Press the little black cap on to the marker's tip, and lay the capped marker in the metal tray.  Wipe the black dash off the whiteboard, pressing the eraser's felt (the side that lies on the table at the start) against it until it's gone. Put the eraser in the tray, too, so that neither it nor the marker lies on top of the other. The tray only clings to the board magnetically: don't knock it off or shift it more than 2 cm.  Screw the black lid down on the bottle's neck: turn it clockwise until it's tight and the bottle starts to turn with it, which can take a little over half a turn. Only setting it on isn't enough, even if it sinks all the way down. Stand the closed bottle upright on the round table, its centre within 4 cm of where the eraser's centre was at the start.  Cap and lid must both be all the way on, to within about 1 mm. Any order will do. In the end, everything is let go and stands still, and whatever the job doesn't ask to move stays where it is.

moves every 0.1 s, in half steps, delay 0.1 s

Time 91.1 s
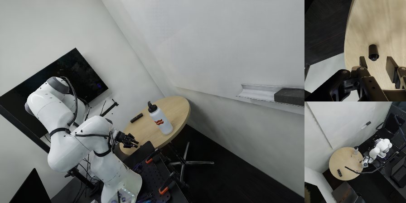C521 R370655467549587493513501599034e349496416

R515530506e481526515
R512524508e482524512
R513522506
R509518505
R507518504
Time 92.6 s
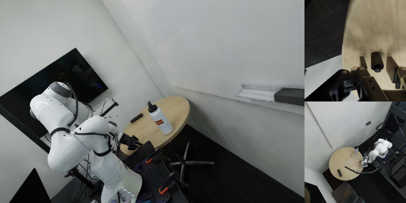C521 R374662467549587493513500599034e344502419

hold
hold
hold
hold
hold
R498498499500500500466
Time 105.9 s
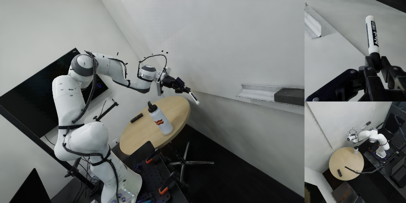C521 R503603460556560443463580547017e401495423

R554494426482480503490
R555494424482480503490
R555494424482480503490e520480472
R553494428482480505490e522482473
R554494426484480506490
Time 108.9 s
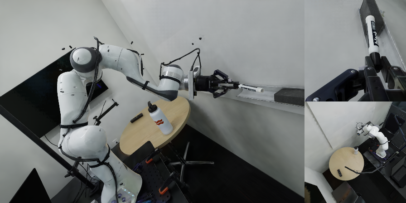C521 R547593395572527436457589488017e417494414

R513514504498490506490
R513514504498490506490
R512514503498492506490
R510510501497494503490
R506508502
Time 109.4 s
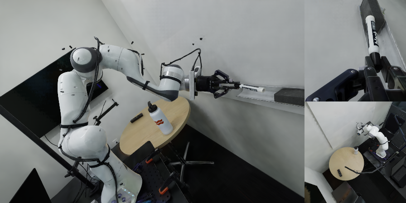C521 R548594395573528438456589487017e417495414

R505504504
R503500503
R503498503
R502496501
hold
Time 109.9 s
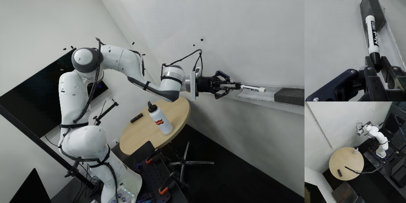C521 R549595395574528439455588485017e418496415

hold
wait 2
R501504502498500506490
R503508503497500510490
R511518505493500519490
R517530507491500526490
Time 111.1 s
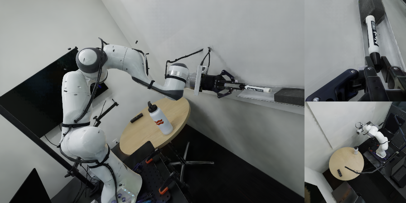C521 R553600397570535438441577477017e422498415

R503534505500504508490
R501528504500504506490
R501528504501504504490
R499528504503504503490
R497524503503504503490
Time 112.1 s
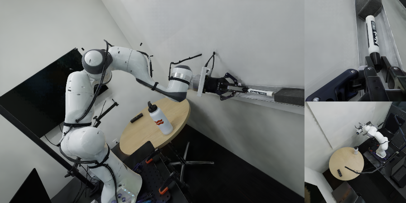C521 R554605397569536438438574474017e425502416

R496512501504506501490
R494512500504506501490
R496508499
R496504499
hold
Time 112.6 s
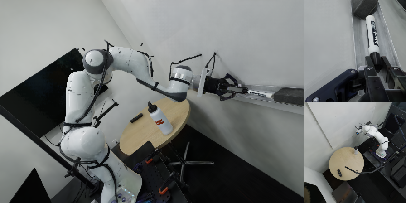C521 R554607398568538437437574477017e425503416

hold
hold
hold
hold
hold
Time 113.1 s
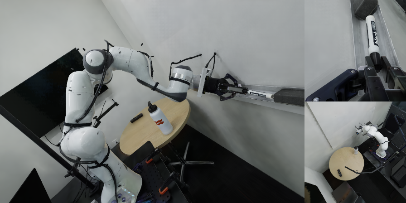C521 R553607398567538436437574477017e426503416

hold
R500500500500500500514
R500500500500500500511
R500500500500500500511
hold
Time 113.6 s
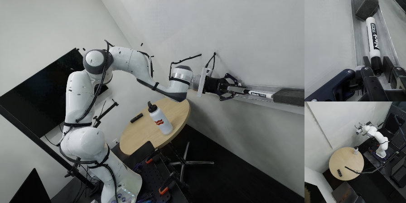C521 R554606397567537436437574477028e426503416

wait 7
R489494501
R481486503
R457462507
R433440510
R414418511
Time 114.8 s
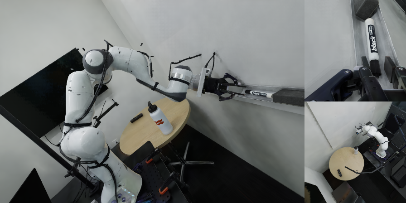C521 R552605399567538437437574477028e423500415

R401402505
R411410500
R423426493
R448448485499498502540
R466464482498498501540
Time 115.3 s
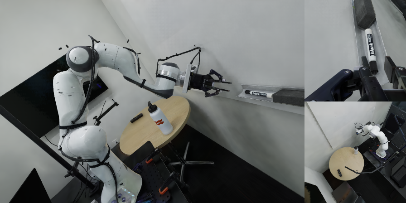C521 R540595402567538436437575478029e415491411

R480474482498498499540
R486476484496498499540
R489476489497498497538
R491476489497498497530
R492478492499498498521
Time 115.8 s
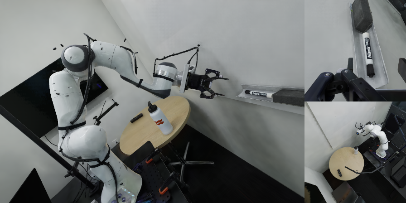C521 R538593401567539436436574478074e413488408

R493484496499498498513
R495490496
R496496499
hold
hold
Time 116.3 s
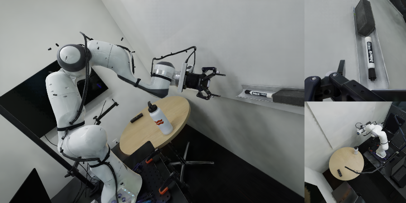C521 R537591400568538437437574476087e412486407

R504502501
R504502501
R504502501
R504502501
R504502501
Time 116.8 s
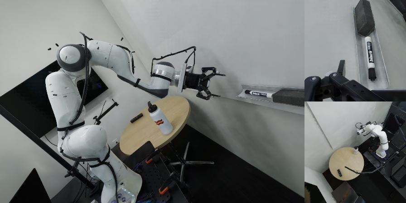C521 R537591400568538437437574477087e412486407

R504502501
R504502501
R504502501
R504502501
R504502501
R504502501
R504500501
R503500503
R503498503
R504498501
hold
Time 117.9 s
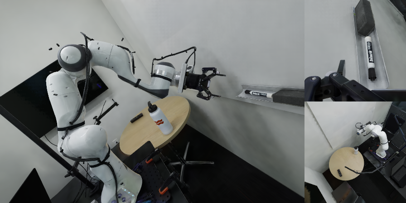C521 R537591400568537437437574477087e412486407

hold
hold
hold
hold
hold
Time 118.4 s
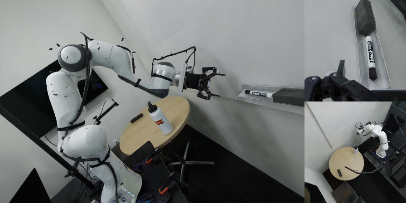C521 R537591400568537437437574477087e412486407

hold
hold
hold
hold
hold
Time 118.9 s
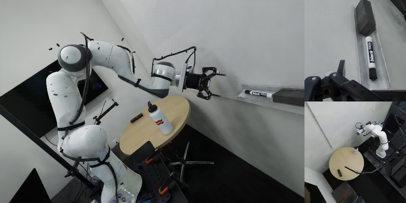C521 R537591400568537437437574477087e412486407

hold
hold
hold
hold
hold
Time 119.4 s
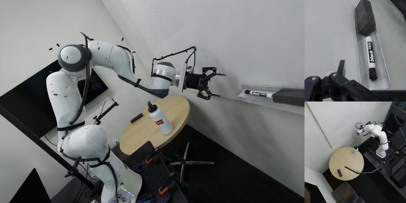C521 R537591400568537437437574477087e412486407

done
